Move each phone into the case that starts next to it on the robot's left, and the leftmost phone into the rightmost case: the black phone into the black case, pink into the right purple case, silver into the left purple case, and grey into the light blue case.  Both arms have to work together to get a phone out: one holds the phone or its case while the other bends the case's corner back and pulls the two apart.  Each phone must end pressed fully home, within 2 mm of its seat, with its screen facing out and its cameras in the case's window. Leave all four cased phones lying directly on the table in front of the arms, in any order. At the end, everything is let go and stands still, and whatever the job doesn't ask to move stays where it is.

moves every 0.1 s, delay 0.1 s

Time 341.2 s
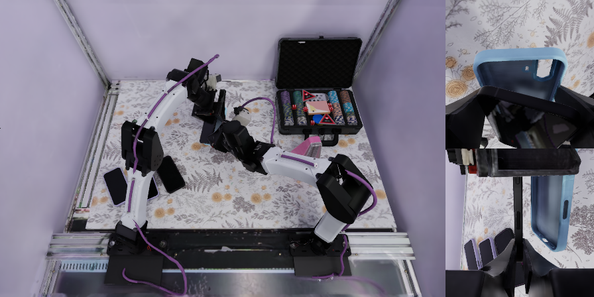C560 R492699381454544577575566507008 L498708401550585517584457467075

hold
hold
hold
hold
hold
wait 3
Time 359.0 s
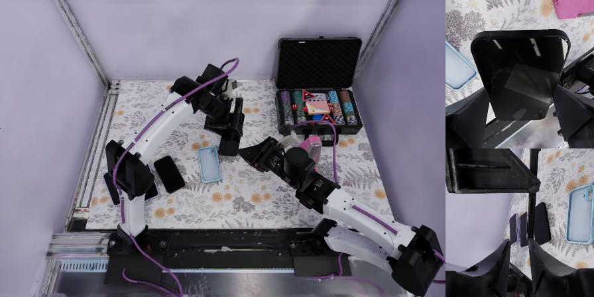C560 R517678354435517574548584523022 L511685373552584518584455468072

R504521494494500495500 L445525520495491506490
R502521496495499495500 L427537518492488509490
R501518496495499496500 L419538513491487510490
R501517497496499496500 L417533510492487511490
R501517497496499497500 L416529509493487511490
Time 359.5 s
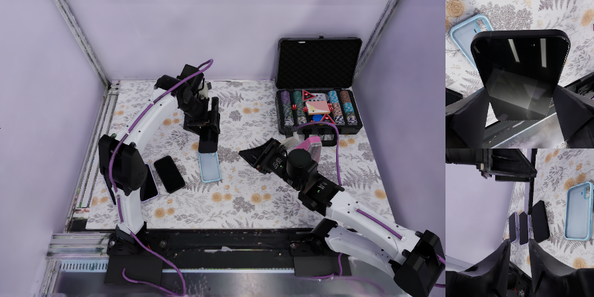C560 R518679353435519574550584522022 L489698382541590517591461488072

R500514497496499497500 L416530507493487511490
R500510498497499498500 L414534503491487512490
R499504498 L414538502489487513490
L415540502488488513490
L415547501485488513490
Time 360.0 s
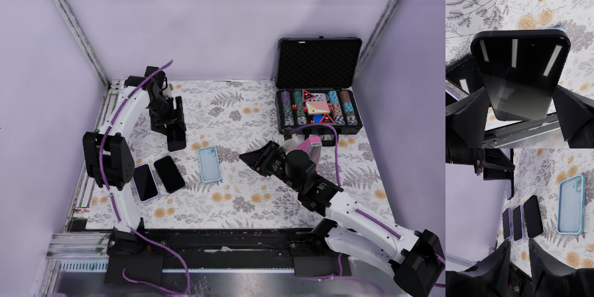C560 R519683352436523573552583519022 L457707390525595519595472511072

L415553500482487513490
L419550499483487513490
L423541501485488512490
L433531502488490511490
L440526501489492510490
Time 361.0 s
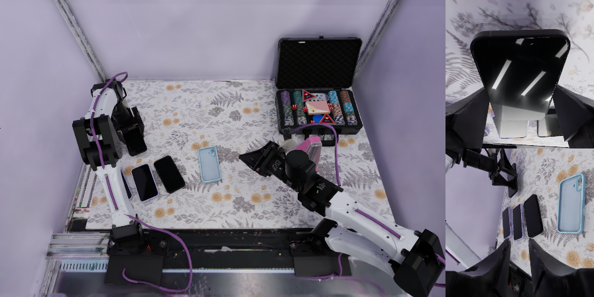C560 R518683352435524573552583519022 L410734397501600503590498544072

L497523489495502501490
L498522485493502500490
L498520482492502500490
L499517482492502500490
L499515481492502500490
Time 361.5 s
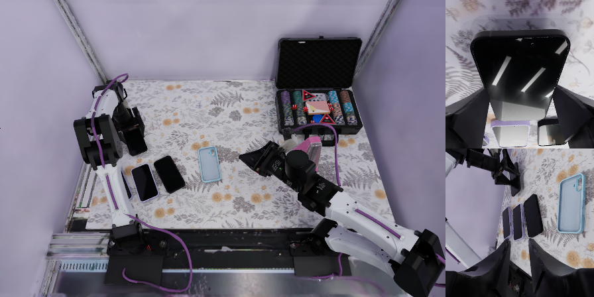C560 R518683352435524573552583519022 L410737399500600505590497544072

L499514481492502500490
L499514481492502500490
L499512483493501500490
L499507488495501500490
L499503493497500500490
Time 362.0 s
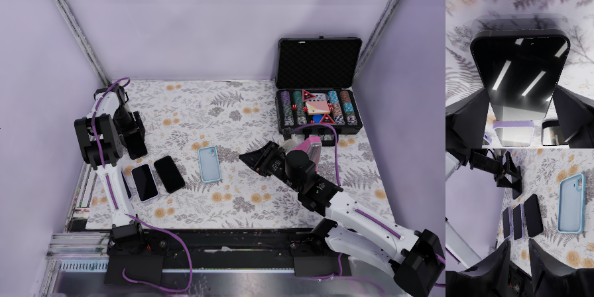C560 R518683352435524573552583519022 L410740396500600500590500543072

L500500497
hold
hold
L500500499499500500515
L500500499499500500515
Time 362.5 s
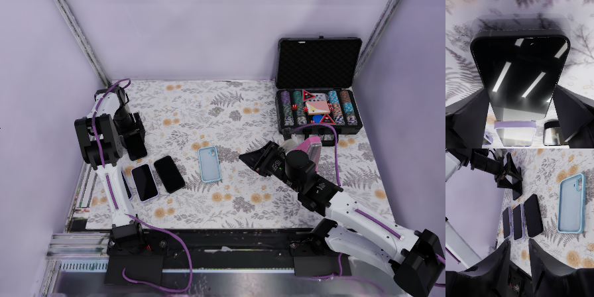C560 R518683352435524573552583519022 L410740395500600500591500542072

L500500499499500500514
hold
hold
L500500502
L499500502
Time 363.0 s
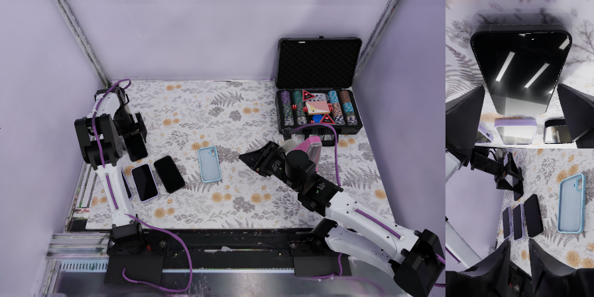C560 R518683352435524573552583519022 L410740394500600498591501542085

L499492502
L499484502
L500477503
L500472504
L498470496
L496469486501498500500
L490472461502496500500
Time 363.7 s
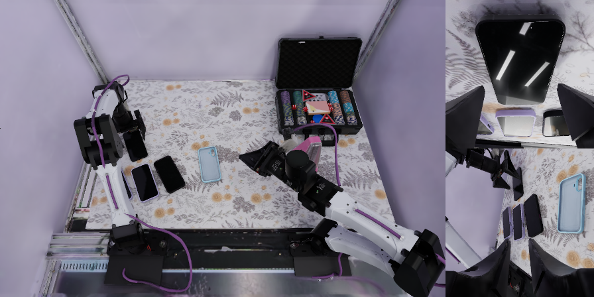C560 R518683352435524573552583519022 L410736394500600497591501542085

L484471440503495500500
L478471423504493501500
L474473428508493502500
L476481438509495503500
L480489444508496502500
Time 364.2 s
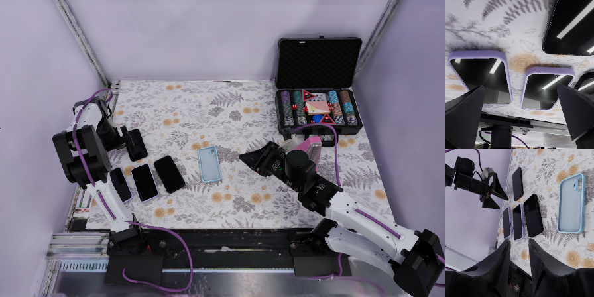C560 R518683352435524573552583519022 L403728364503600492586502552085

L486503462507499502500
L490515476506500502500
L494519492506502502500
L497518501506502502500
L497510506506501503500
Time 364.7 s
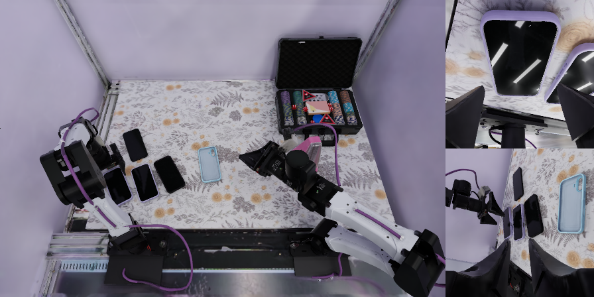C560 R518683352435524573552583519022 L399731351503600493584501554085

L498505506506501502500
L499502504504501502500
L500501502503500501500
hold
hold
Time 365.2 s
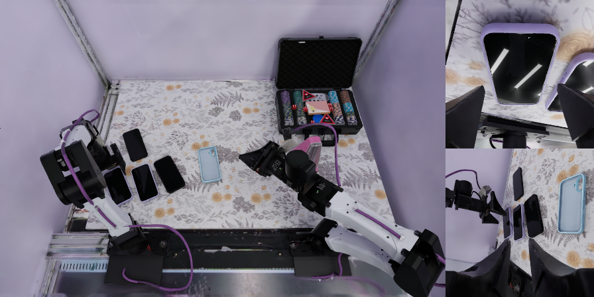C560 R518683352435524573552583519022 L399733353501600497585501553085

hold
hold
L499497502
L499496502
L499501502503501500500
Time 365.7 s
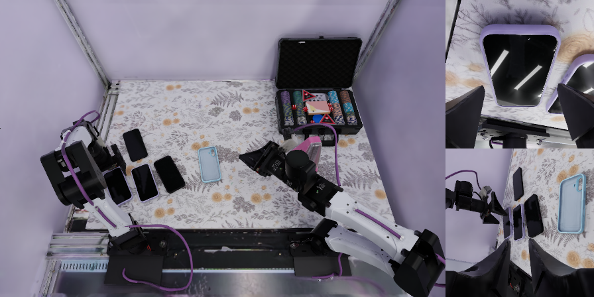C560 R518683352435524573552583519022 L399733353501600498585501553085

L500507501503503499500
L500510501502503499500
L499510501502503498500
L498508504503502499500
L498508504503501499500
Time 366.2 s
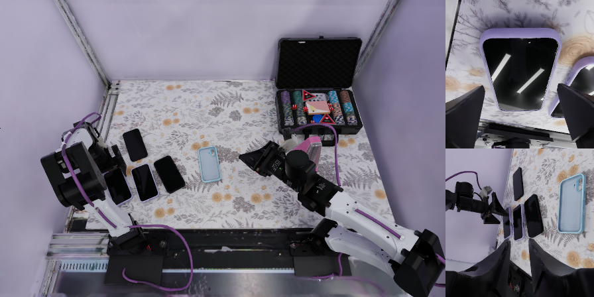C560 R518683352435524573552583519022 L398735353500600500586500551085

L500511504
L501513503
L502516502500500498500
L503519499499500497500
L503516499498500497500
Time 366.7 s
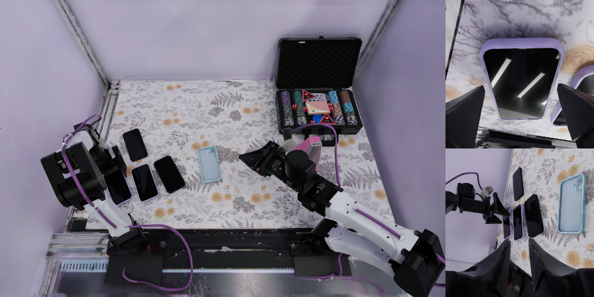C560 R518683352435524573552583519022 L398738353498600503586500551085

L503514499498500497500
L503511499498500497500
L503510499498500497500
L503509498497500496500
L503509498497500496500
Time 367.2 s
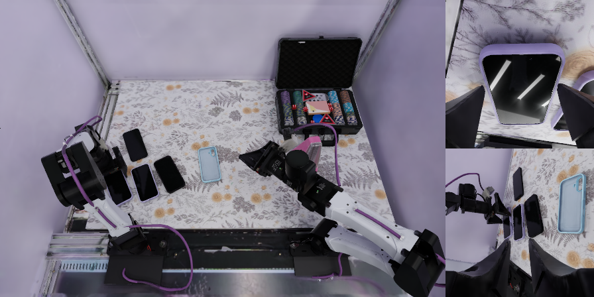C560 R518683352435524573552583519022 L398739353499600503586500551085

L503508498497500497500
L501504500
hold
hold
L501501501500500499460
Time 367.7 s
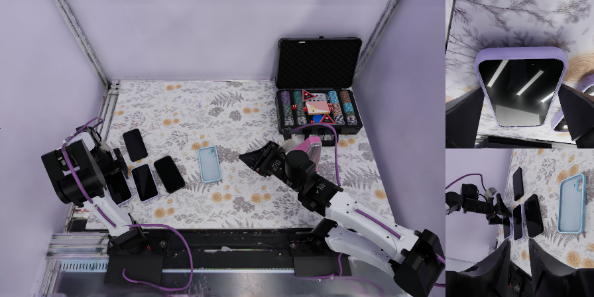C560 R518683352435524573552583519022 L398741353500600501586499551085

L501501501500500499460
L500501501500500499460
L501501501500500499460
L501501501500500499460
L501490501
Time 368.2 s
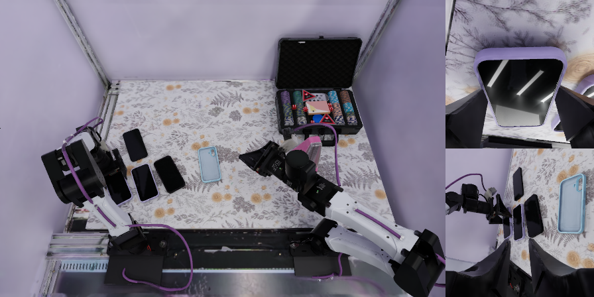C560 R518683352435524573552583519022 L398741353500600501586499551075

L501479501
L516466509502504497490
L529453517505507496490
L551450528508512495490
L571450535511516493490
L583452539513517491490
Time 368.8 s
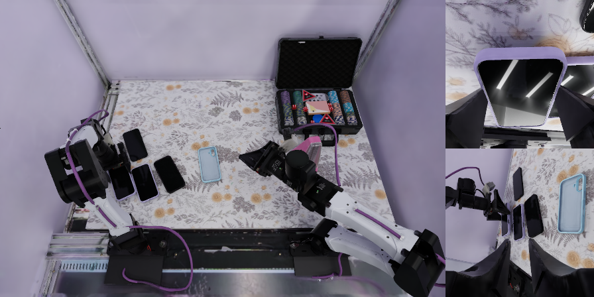C560 R518683352435524573552583519022 L407734358506600503590494542075

L585455539514516489490
L583456540514514489490
L583455541514514488490
L584455542514514488490
L585459542513514487490
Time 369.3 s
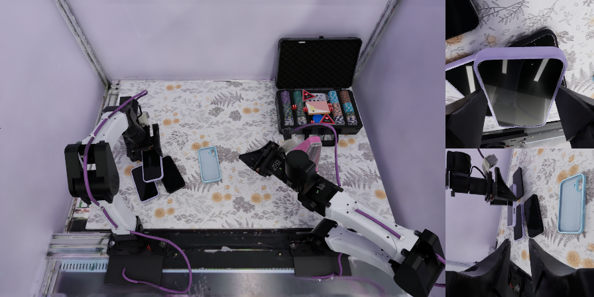C560 R518683352435524573552583519022 L442721375521597515597477511075

R494504506500500500478 L585464540511515487490
R487509512501500500478 L585464539511515487490
R476517522501500501487 L582462539512515487490
R469520529 L580461537512514487490
R464522533502500503500 L572462532511513488490
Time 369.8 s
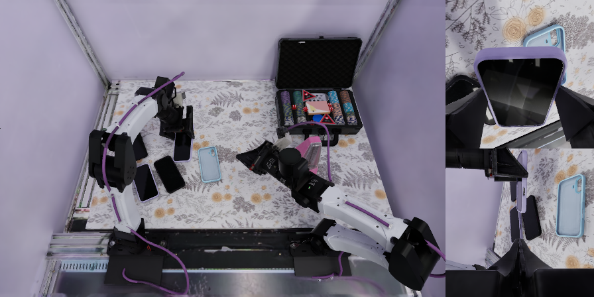C560 R514688356436526572554583518000 L470715389536592519593466488075

R463515535504500505500 L565464528510512488490
R463505536506500507500 L551468520508509490490
R463495538508500508500 L541470514507507491490
R468487536509501509500 L533471509506506493490
R473487533508501508500 L531471508506506493490
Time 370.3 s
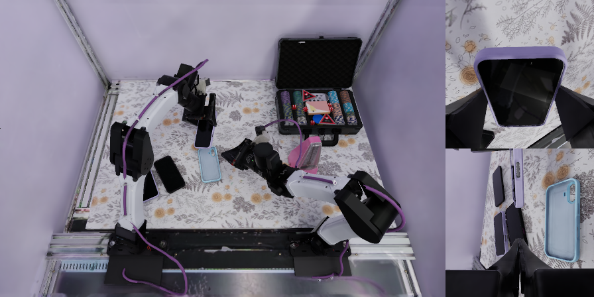C560 R500705369436530571555582516000 L490710400547586521587459473075

R482487525507500507500 L525473505505505494490
R487487521505500505500 L518476502504503495490
R493486514504500504500 L512478498504502496490
R494486510504500504500 L510477499504502496490
R497487507503500503500 L510477500505502496490
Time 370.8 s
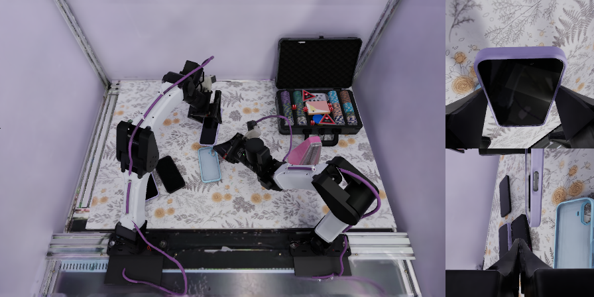C560 R495704374435525572552583519000 L494709402549585520586458470075

R498490506502500502500 L510477500505502496490
R498492506 L510479500505501496490
R498492506 L508482500504501497490
R499493505 L504485500503500497490
R500496504 L501485502503500498490
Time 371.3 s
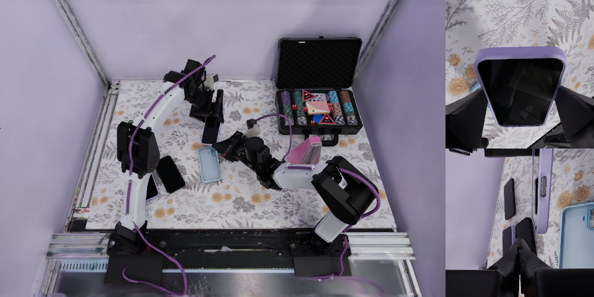C560 R495702375435523572551584520000 L496707401551584520584457468075

L499488502503499498490
L499490501
L498492501
L498495501
L498501501
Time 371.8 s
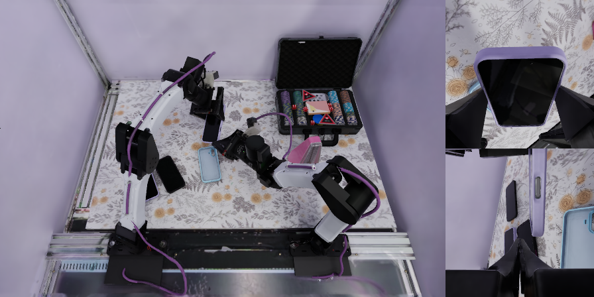C560 R495702376434522572550584520000 L497703402552582522583456466075

L499505501
L499507501
L498507500
L498507499
L499505499
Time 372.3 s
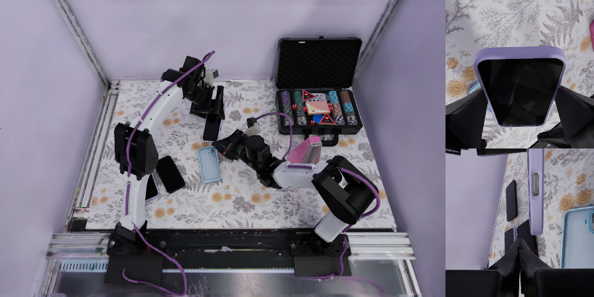C560 R495702376434522572550584520000 L497703402553582523583456467075

L499503499
hold
hold
hold
hold
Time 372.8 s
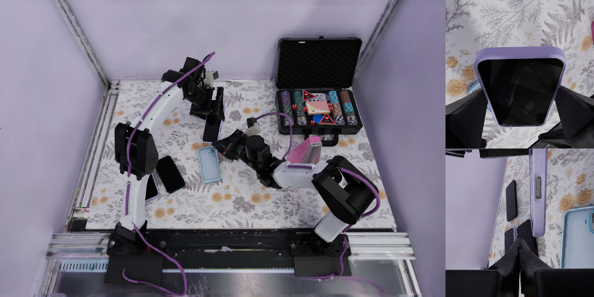C560 R495702376434522572550584520000 L497703401552582523583456467075

hold
R501502502501500499500
R501504504503499498500
R502504506503499497500
R501501505503499498500
R500496502504499499500
R499495501503499500500
R499496500
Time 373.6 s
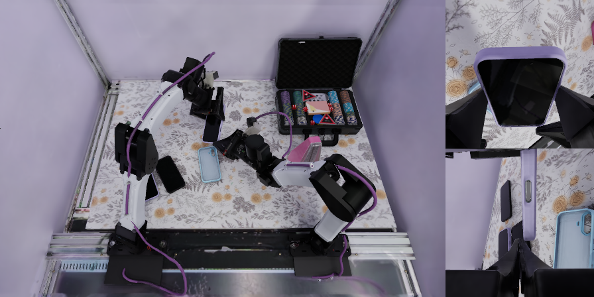C560 R495704377435524572553582521000 L497703402552582523583456467075

R499496500
R499496500
R499496500
R499496500
R500497500
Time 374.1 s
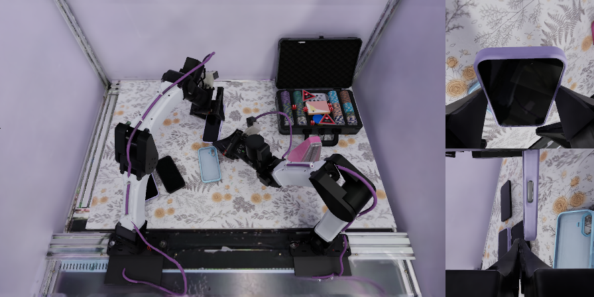C560 R495703377434523572553582522000 L497703402552582523583456467075

R500498500
hold
hold
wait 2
R500500500500500500540
R500500500500500500540
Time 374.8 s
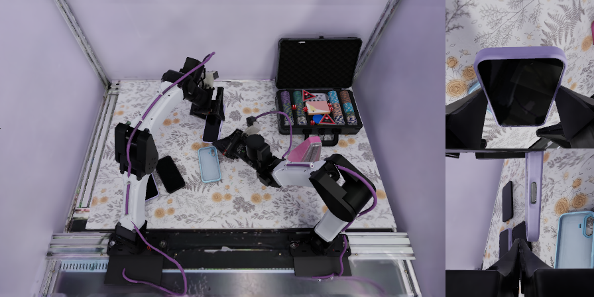C560 R495703377434522572552582523007 L497703402552582523583456467075

R500500500500500500540
R502503500499501499510
R502503501499501499506
R502504501
R502503500
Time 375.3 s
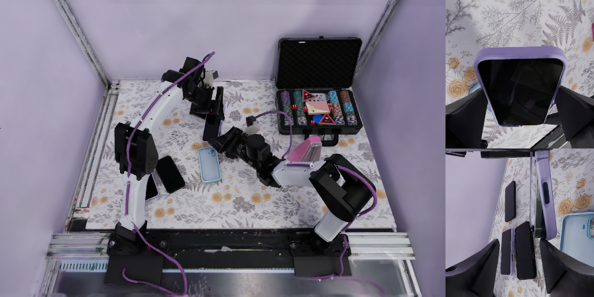C560 R495702377433520572551582524046 L496703402552582523583456467075

R502504500
R502503501
R502503500
R502503500
R502503500
R502503500
R502503500
R502502500
R501502500
hold
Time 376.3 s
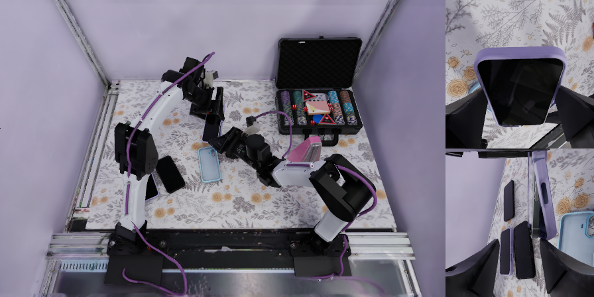C560 R495703377434521572552582524046 L496704402552582523584456467075

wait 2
R502499504
R503499507
R504498510
R504496512
R501494511
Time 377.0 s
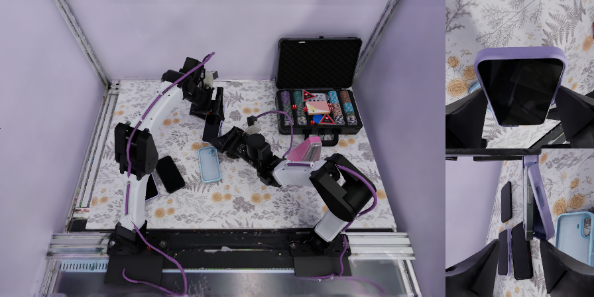C560 R496703378435523572553582522046 L496704402552582523584456467075

R497493509
R493493507502498501500
R490494505502497501500
R491495504502497501500
R492495504502497501500
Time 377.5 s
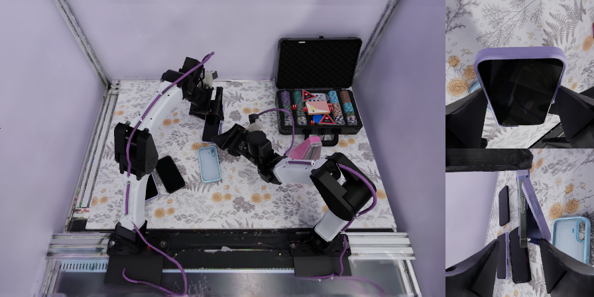C560 R497703380436524573554582521047 L496704402552582523584456467075

R493495503502498501500 L502499500
R492495503502498501500 L502499500
R493495503502498501500 L502499500
R493495503502498501500 L502500500
R493494502502498501500 L503499500
R494494501502498502500 L504499499
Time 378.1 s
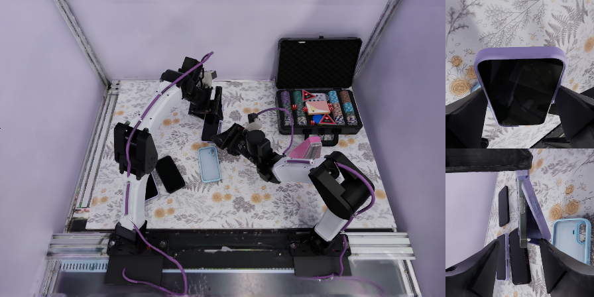C560 R497704381436524573554582521047 L495704402551583524584457468075

R495494500502498502500 L505499498
R497495499502498502500 L505499498
R498497498 L504499499
R499498498 L503499500
hold
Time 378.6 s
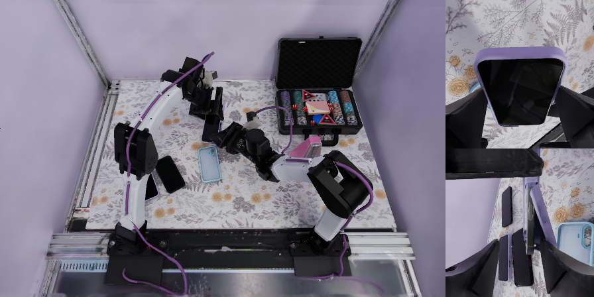C560 R495702382434521572552582523047 L496704402552582523584456467075

R501501498
R501503498
R501504498
R502504498
R502505498
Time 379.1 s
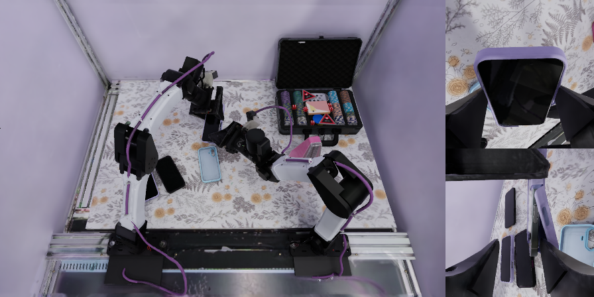C560 R495701382434520572551582525047 L496703402552582523584456467075

R502505498
R502505498
R502505498
R502505498
R501505498
R501507500 L500501502
R501508502 L499501503
R501510504499500499484 L499501503
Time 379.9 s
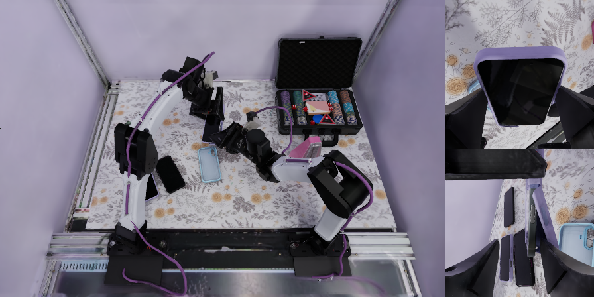C560 R495701381434520572551582524047 L496703401552582522584456467075

R500512505499500499484 L499501503
R499511505499500499476 L499501503
R497508505500500500487 L499501503
R496504505500500500488 L499501503
R495502505 L499501503
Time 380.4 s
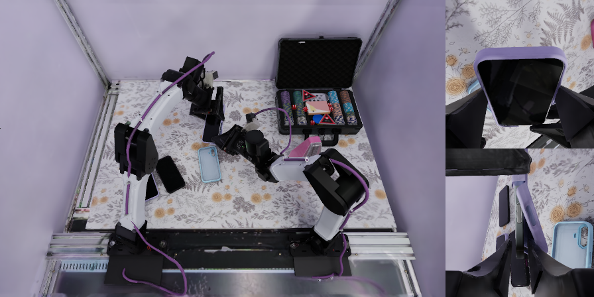C560 R495705382434522572553582523018 L496703401552582522583456467075

R496500505 L499501502
R496499504 L499501502
R496498504501500501484 L499500502
R496498504501500501484 L499500502
R496498504501500501492
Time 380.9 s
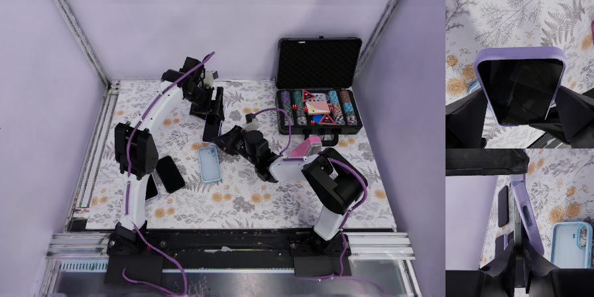C560 R495706382434522572553582523008 L496703401552582522583456467075

R496498504500500501493
R497498503500500500493
R498498502500500500493
R499498501
R499498501 L502500499
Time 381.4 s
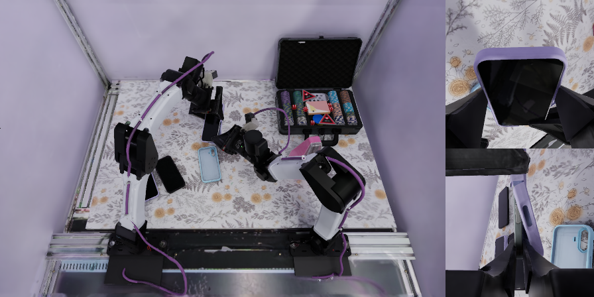C560 R494706383434522572553582523008 L496703402552582523584456467075

L502500498
L502501498
L502501498
L502501498
L502501498
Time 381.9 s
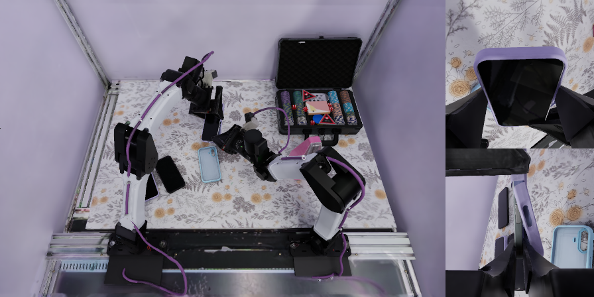C560 R494706383435522572553582523008 L496703403552582524584456467075

L502501498
L502501498
L501501498
L502500498
L502501498
L501501498
L501500498
L501501498
R499497499498502496493 L502502498
R498494498497504492493 L503504499
R497493498495507488493 L504505499
R497493497494509486493 L505506497
R497494496495509484493 L505507496497501500490
R498495495496507484493 L504508495497502500490
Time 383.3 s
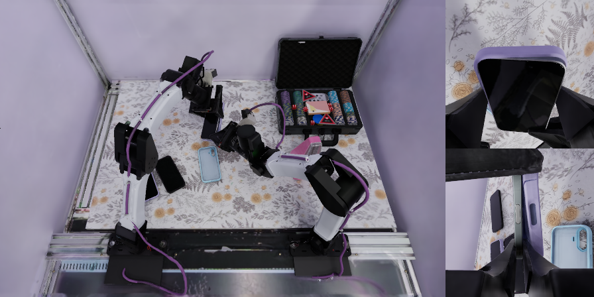C560 R493704384442532575562577516008 L496703404551582526584457467075

R500494494497506485493 L504507495497502500490
R501491493498505487493 L504505495497502500490
R502489493500503491493 L505506495
R502488492501501495493 L505508497
R501488493503500498493 L504507497
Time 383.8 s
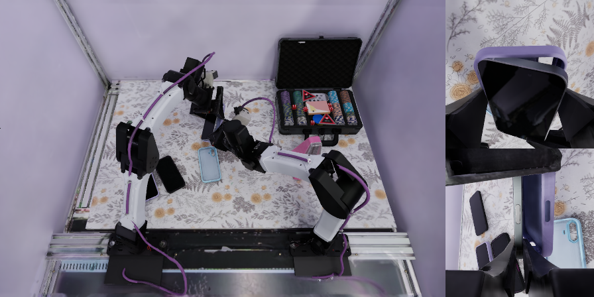C560 R492703383454545577575566506008 L497705404551583524584457468075

R500487494503499499493 L502505498
R498486496504498500493 L500503499
R498485496504498501493 L499502500
R498486496504498501493 L499502500
R498486496504498501493 L499502500
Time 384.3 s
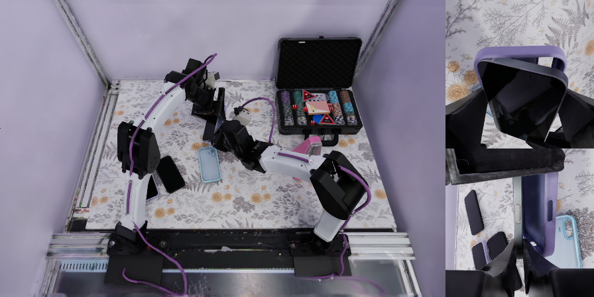C560 R493704383455547576576565505008 L498706403551583523584457468075

R497486497504498501493 L498502500
R497487498504498502493 L497503501
R496488499503499503493 L496503502
R496489500503499504493 L495504503
R497491501502500503493 L495504503
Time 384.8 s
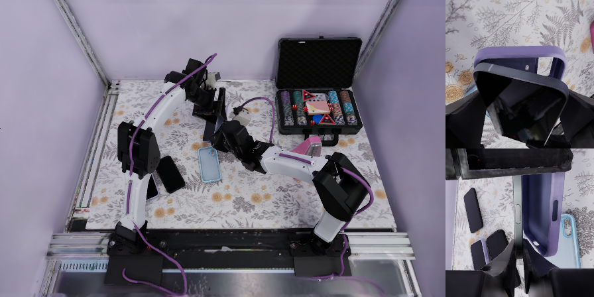C560 R492702381455546576577563508008 L499706402554582521583454467075

R499493502502500503493 L495504504
R500496503 L495503504
R501498503 L495502503
R502500502 L495501503
R503502502 L495501502
